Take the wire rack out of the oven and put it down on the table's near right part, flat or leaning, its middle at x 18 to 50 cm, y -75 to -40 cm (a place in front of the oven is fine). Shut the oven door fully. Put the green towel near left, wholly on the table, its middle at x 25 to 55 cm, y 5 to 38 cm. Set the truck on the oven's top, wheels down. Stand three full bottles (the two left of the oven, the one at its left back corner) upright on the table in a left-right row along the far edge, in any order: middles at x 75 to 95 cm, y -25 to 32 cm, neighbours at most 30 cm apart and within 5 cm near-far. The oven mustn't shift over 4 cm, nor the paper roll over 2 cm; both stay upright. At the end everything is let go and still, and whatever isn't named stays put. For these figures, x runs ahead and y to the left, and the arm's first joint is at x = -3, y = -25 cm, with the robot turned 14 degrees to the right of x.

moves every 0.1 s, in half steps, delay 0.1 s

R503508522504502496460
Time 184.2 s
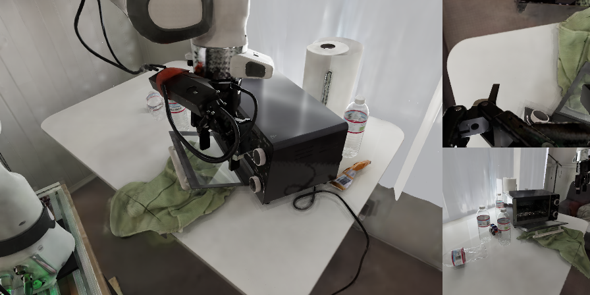C539 R492596355490598485437505578087e390485339

R506518542507506490460
R509528568511508483460
R508536586513512481461
R506538590515512481471
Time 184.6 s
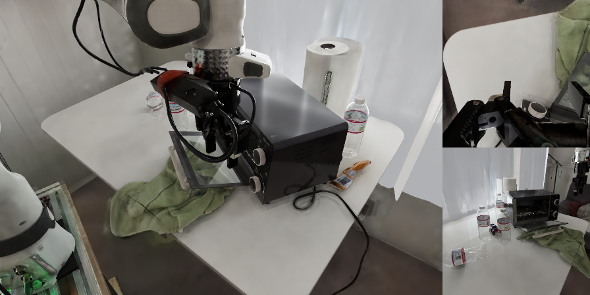C539 R494599362496599489439506579056e390485340

R507538592515514479480
R509538592517514479490
R508538590517516479500
R509538592517516479500
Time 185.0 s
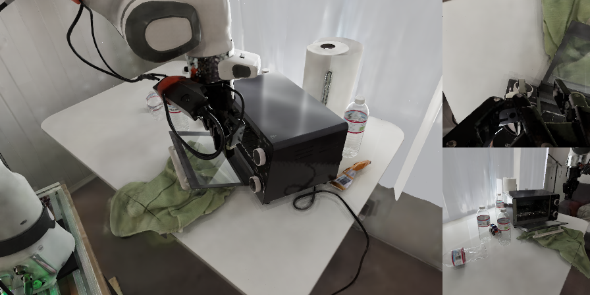C539 R495605375507600496444507582036e391485341

R509538592517516479500
R509538592517514479500
R509540592517514479500
R511540592517514479500
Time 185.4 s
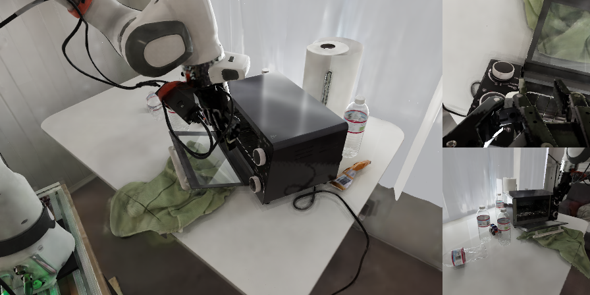C539 R497610389518598503449507586036e395485345

R510540590517514479500
R512540589517514479500
R512540589515514479500
R514540587515514479500
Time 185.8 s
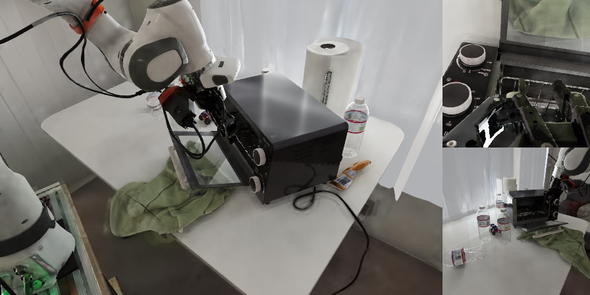C539 R498616403529595510455504589036e400486349

R514538581515514481500
R517534569513512483500
R523528557511512485500
R526522547511510487500
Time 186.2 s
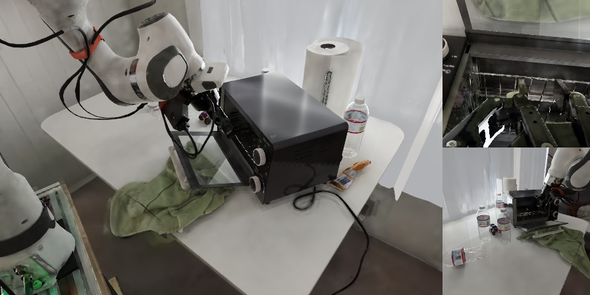C539 R497620413538592513460503591036e406488354

R528516539509508490500
R523510529508506494500
R519508529506504496500
R517506529506504494500
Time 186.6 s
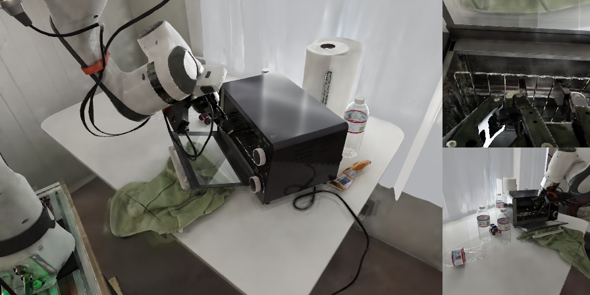C539 R499623418543589515463502593036e412490357

R515506527506504494500
R515506525506504494500
R515508525506504496500
R515508523506502496500
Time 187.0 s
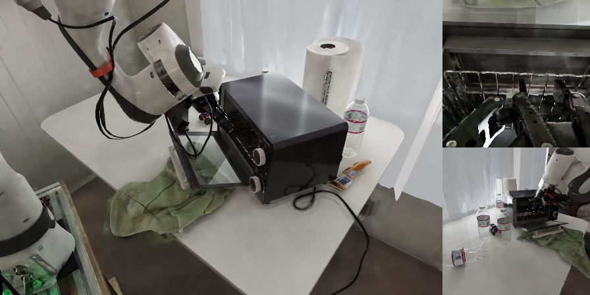C539 R500624421545588516464501593036e414491358

R513506519
R513502513
R510500509
R510498507
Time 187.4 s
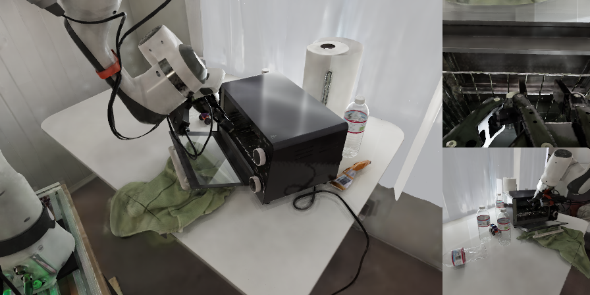C539 R500625423546587517465500594036e415492360

R508498506
R508498506
R506500504
R504500504
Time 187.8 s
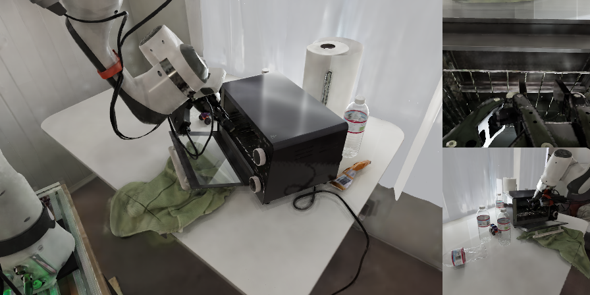C539 R501625423546587517465500594036e416492360

hold
hold
hold
hold
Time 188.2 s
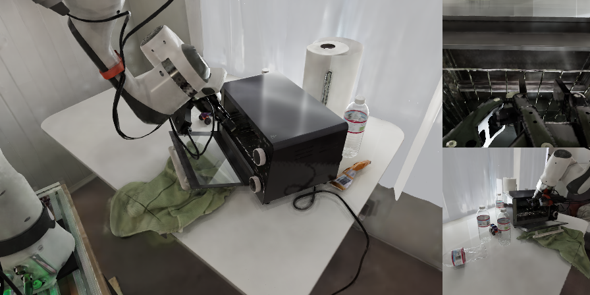C539 R501625424546587518465500594036e416493361

hold
R514510503500502500500
R524520507
R524522507
R526528509
R525528511
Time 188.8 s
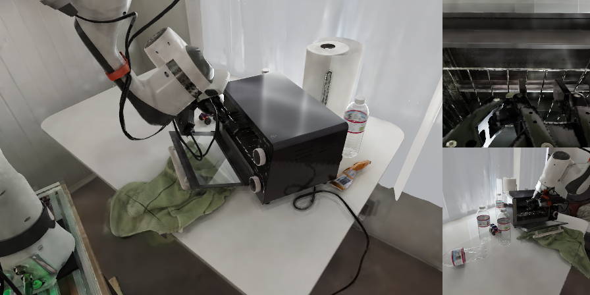C539 R504627424547587517466500594036e418494362

R518522509500502500500
R516522509
R514520509
R512518507
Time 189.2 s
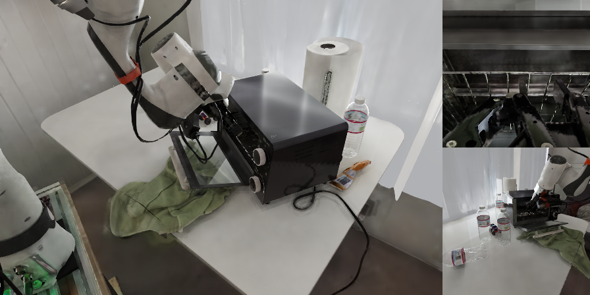C539 R506630425547587517466500594036e422496365

R512518507
R512518505
R512518507
R510514505
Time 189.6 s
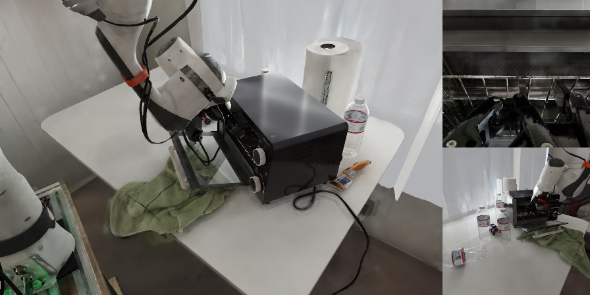C539 R508633425547587516467500594036e424498367

R508508506
R504504506
R502500504
hold
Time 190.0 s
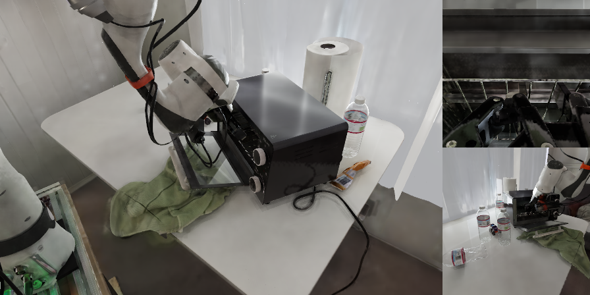C539 R509635426547587516467500594036e425499367

hold
hold
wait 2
R500500500500500500464
R500500500500500500464
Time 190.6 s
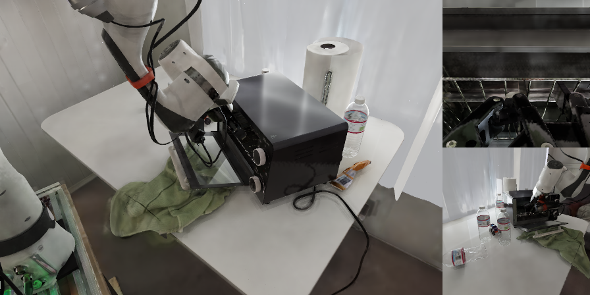C539 R509634426547587517467500594035e425499368

R500500500500500500467
R500500500500500500473
R500500500500500500473
R500500500500500500473
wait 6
R482498493
R461496486
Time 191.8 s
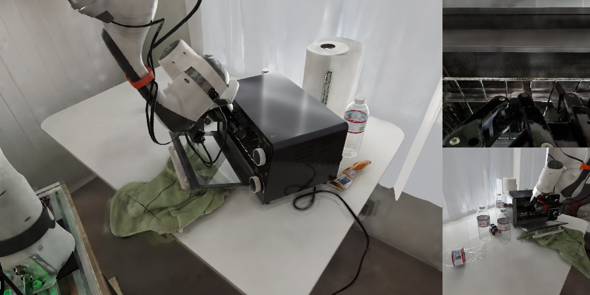C539 R509634426547587517467500594027e425499367

R433496477
R410496466
R412496466
R402496463
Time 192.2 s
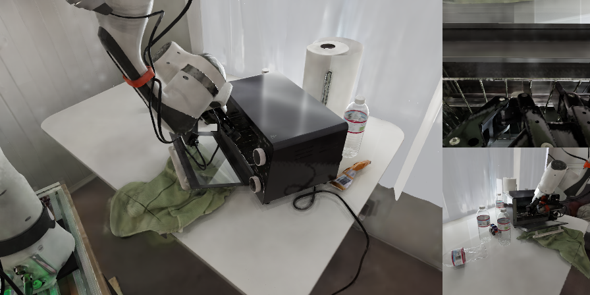C539 R503634424547586518466499594027e423498366

R396494461
R400494463
R394492461
R392490459496502498490
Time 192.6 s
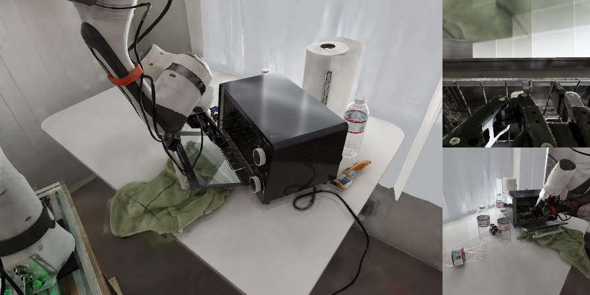C539 R491635420545587518466498594027e417494363

R398488461
R398478461494500504490
R398466459492500508490
R410460460491500510490
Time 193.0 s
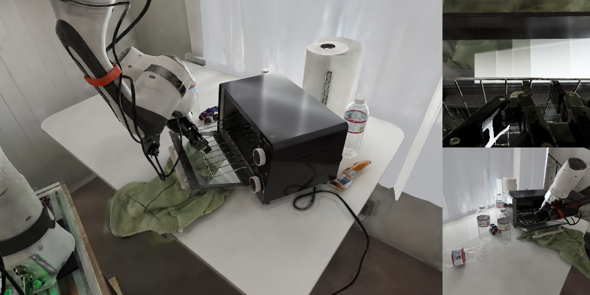C539 R479635416543589517467498594027e412491359

R398438453487498519490
R385418446485498527490
R374396430484502533490e324480298
R387408434485500529490e345488313
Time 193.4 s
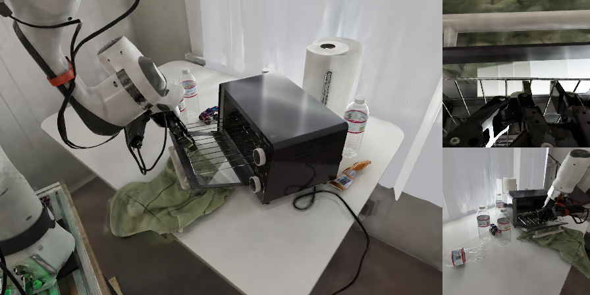C539 R470630414536592514469498595027e402487351

R395424437489498525490e371494330
R374414428492502532490e370516294
R384424418493514530490
R402432415497526524490
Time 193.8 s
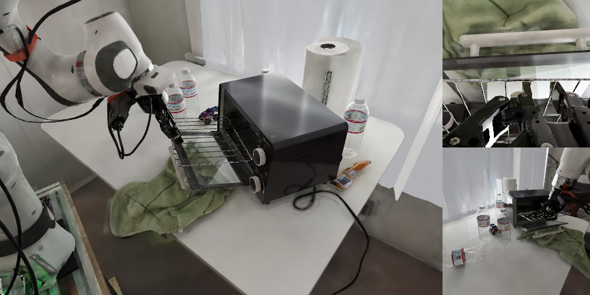C539 R459618408525597505476501597027e387486333

R426452418499536516490
R444472421501542512490
R458486424500548510490
R468492423498552508490
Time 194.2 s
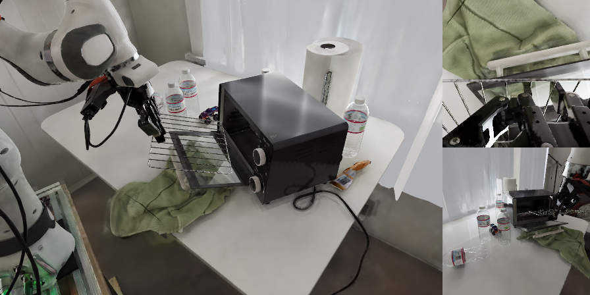C539 R453612399520598502495499600027e376489318

R478494421498554506490
R484494421496554504490
R498500416496554504490
R508504412496556504490
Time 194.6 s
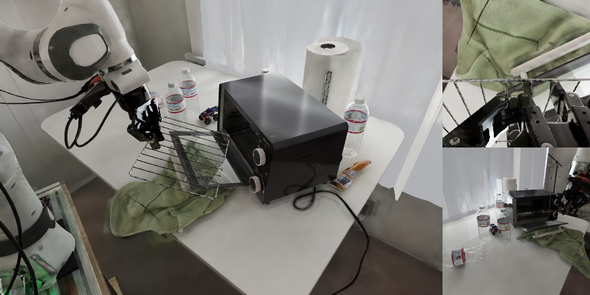C539 R453611392519598498519498598027e371491315

R521510407496554502490
R531514406496554502490
R520514425494538502490
R528520427492536500490
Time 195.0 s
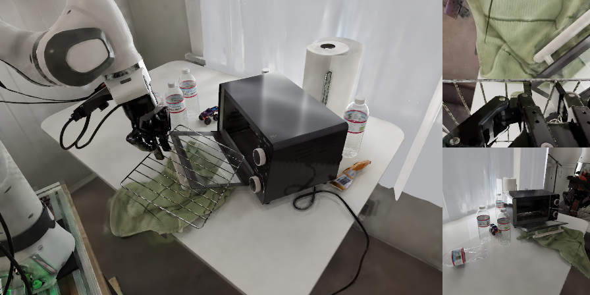C539 R459611380518598494547497588027e367491318

R538526428492534500490
R543526432492532498490e526480547
R553534429490526497490
R559542431490520497490
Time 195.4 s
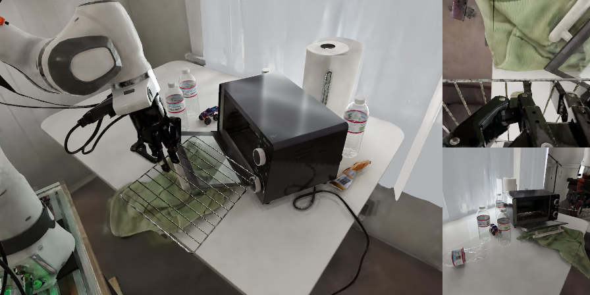C539 R466614371519598489560497580027e369489323

R563550429488516497490
R547542444490512498490
R547546446490506498490
R551550445488504497490
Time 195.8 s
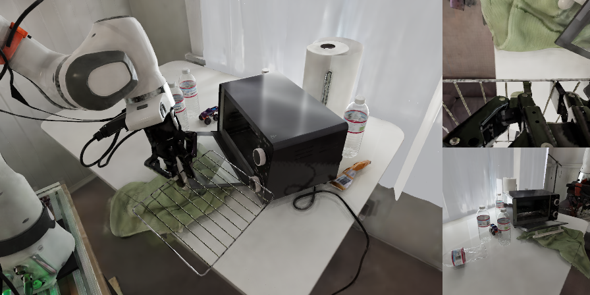C539 R474619364522596484565497576027e377486330

R559556439488502493490
R546548450490502497490
R548552450490502497490
R552552449488502497490
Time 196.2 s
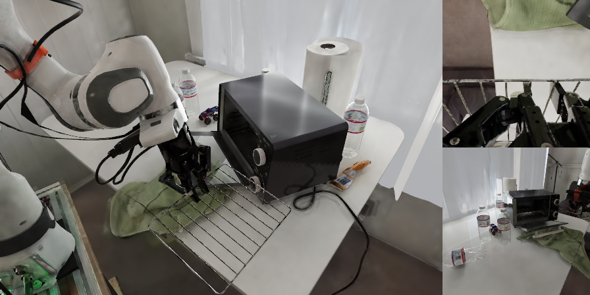C539 R481624358526595481565497576027e386485336

R561556443488502493490
R548548456490502497490
R542560464492500496490
R541570472492500496490
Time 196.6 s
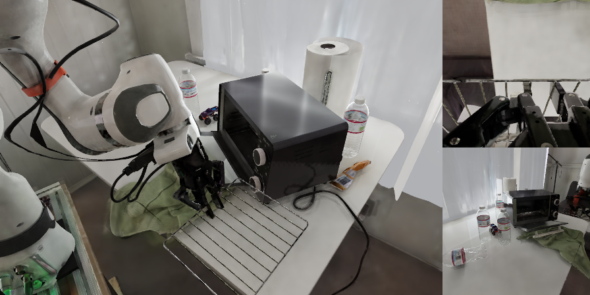C539 R489630351530592476565498576027e399486342

R541576474492500494490
R533568478494502498490
R527564485494502498490
R521556489
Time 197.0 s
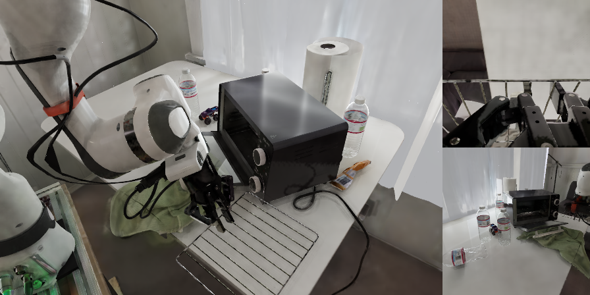C539 R494640348533590472565499576027e413490346

R518548493
R514540495
R510530498498500500490
R506524498
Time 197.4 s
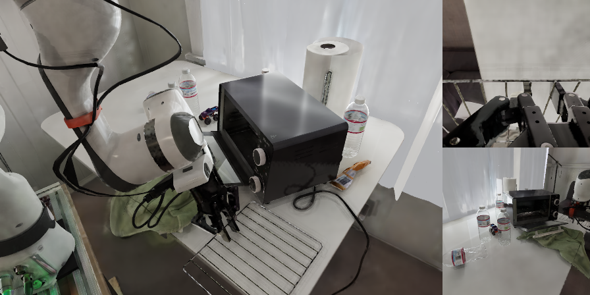C539 R497647347534589471566500576027e421493349

R504522500
R502522502
R500522502
R500520504
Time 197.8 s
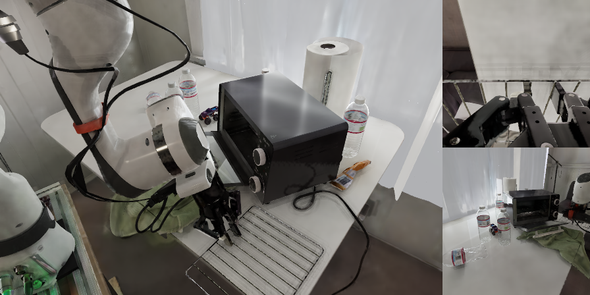C539 R497649346534589470566500576027e424495350

R500514504
R500508504
R500504504
R498502504
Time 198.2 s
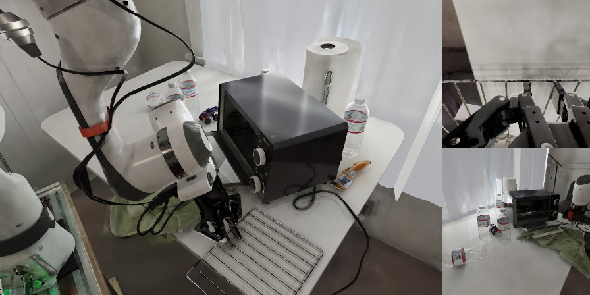C539 R497651346534589470566500575027e426496351

hold
hold
R498500496
R500500494
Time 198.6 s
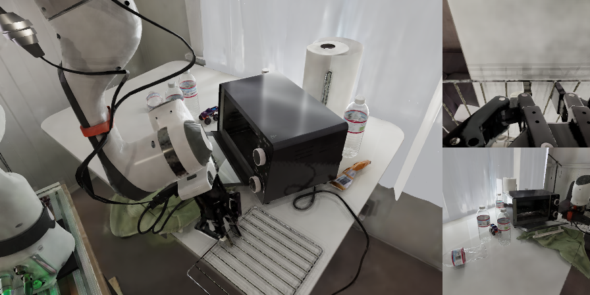C539 R497652348534589471565500576027e427496351

R500498494
hold
hold
hold
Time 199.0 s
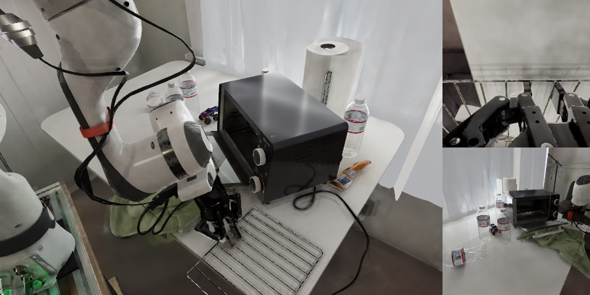C539 R497652347534589471566500575027e427496350

hold
R500498500500500500514
R500498498500500500510
R500498498500500498510
hold
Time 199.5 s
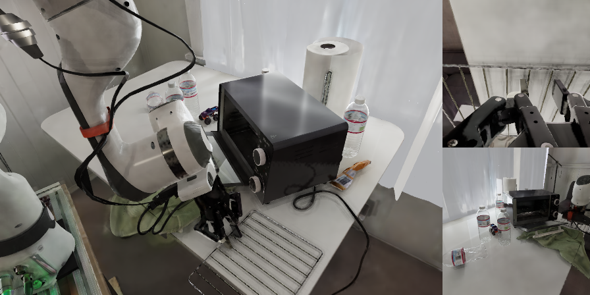C539 R497652347534589471566500576035e427496350

hold
hold
hold
hold
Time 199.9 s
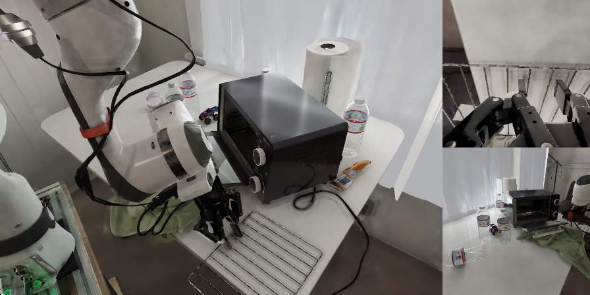C539 R497652347534589471565500576037e427496350

hold
hold
hold
R490476508
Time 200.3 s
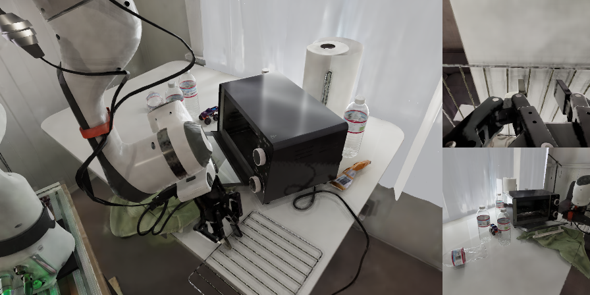C539 R497652347534589471566499575037e426496350

R481452515
R464418538500498502500
R445390559498496504500
R438394575498492506500
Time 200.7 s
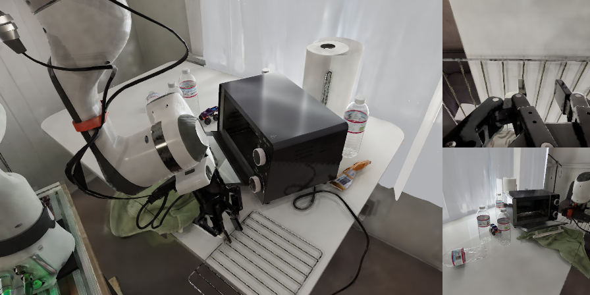C539 R497646349535589471566498575037e421493349

R434408581500490506500
R434428579500490508500
R445454555500492508500
R449462555500490510500
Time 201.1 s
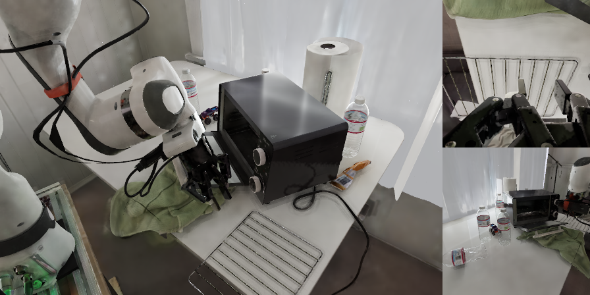C539 R491633362535590474564497577037e405487347

R451464561500490510500
R449462571500488510500
R457468560500490508500
R451472563500484508500
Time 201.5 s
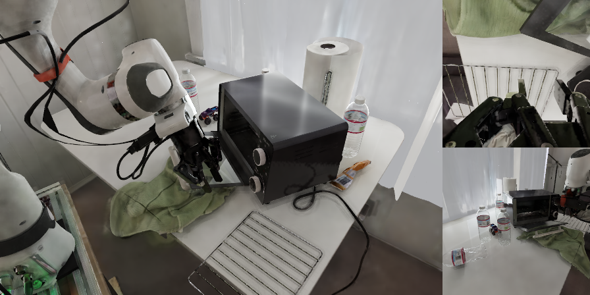C539 R487627371534591476561498579037e397486345

R445476565500480508500
R438476573498476508500
R445480559498480506500
R439488559498474504500
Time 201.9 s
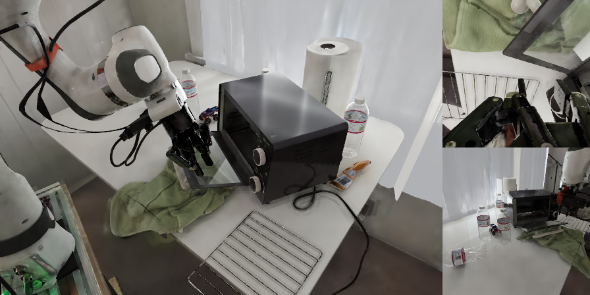C539 R481624382535591480554498584037e392485344

R435494559498468502500
R431498559498466502500
R427500566498462502500
R427502570498458500500
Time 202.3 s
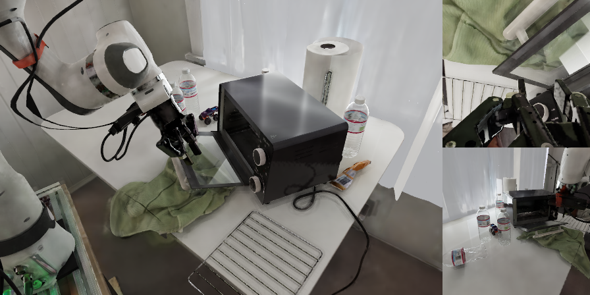C539 R473623391538591484543498590037e388485343

R435502563498460500500
R433504565500458498500
R431504569500456498500
R435504565500460498500
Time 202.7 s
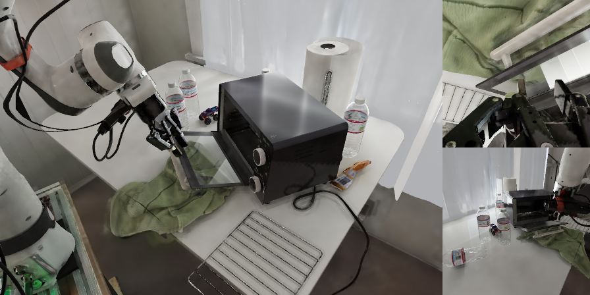C539 R465623401542590490525499597037e385485343

R433504567500460498500
R431504571500458498500
R435504565502462498500
R435510569502462496500
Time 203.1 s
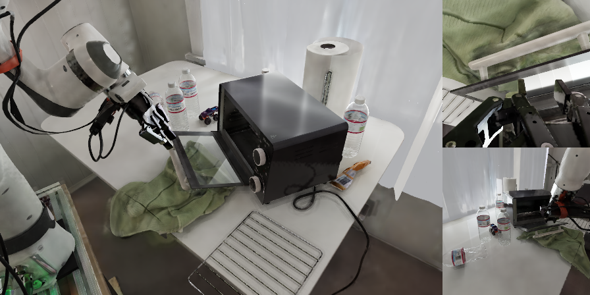C539 R456623410546589498505500600037e384485343

R436518575502462496500
R441522569502466496500
R449534569502470496500
R459538568502474496500
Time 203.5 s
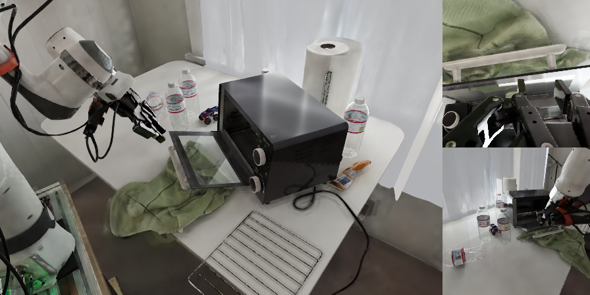C539 R448624420551586508484501599037e384485346

R467542566504476498500
R473542561502480500500
R477538553502484502500
R480534545500488502500
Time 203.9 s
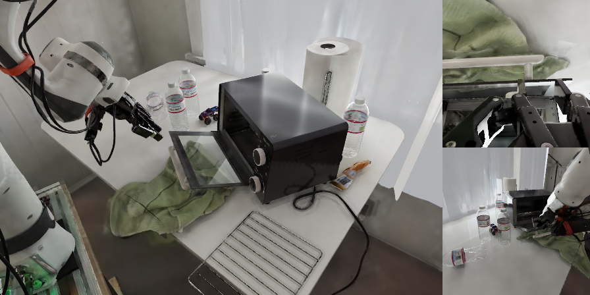C539 R445627426553583514474500597037e387485350

R484530539500492500500
R486528535500492500500
R486528533500492498500
R486526531500492498500
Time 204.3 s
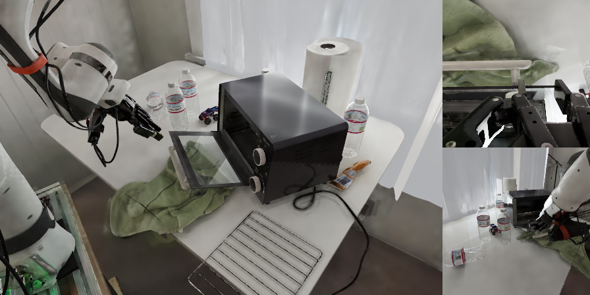C539 R444630430554582518469500595037e391486355

R485526529500494500500
R485522525
R487518519
R489516515
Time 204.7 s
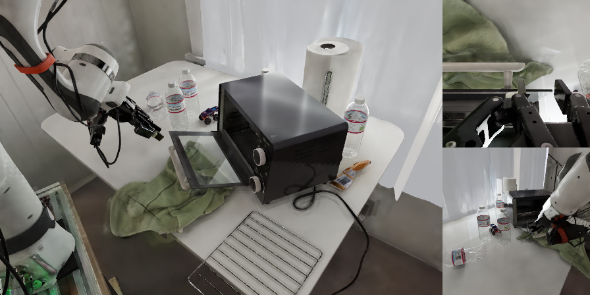C539 R444631432555582519467500594037e393486357

R489514513
R489514513
R489514513
R489512511
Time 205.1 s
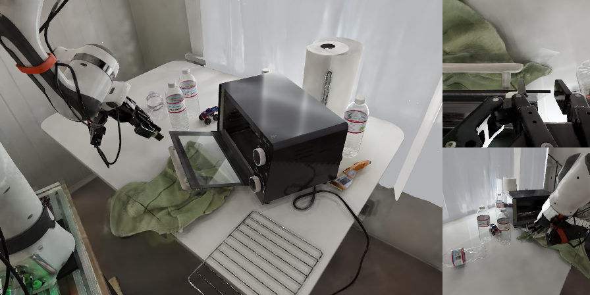C539 R443632433554582519466500594037e394486358

R492510508
R496506504
hold
hold
